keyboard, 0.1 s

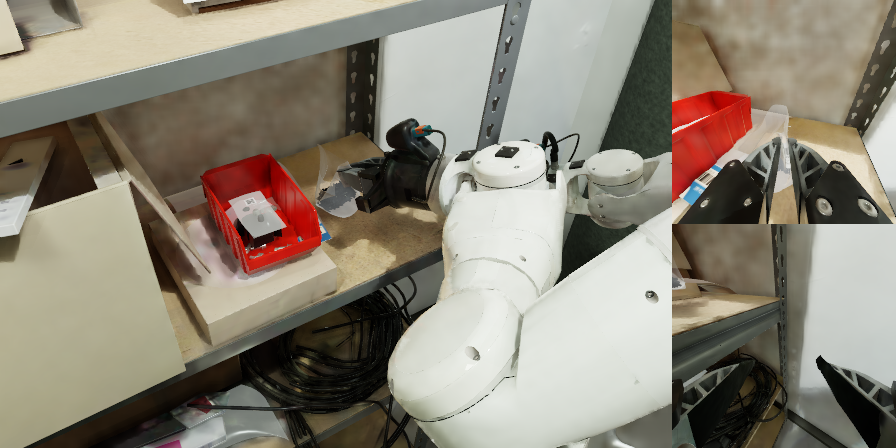R 217 647 802, -82 33 46, 49 2 87, 78. L 18 510 662, -71 34 61, 65 0 76, 8. Camera 599, 0 68 74, 100 0 0

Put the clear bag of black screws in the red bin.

L> d5 r13 s2 x8
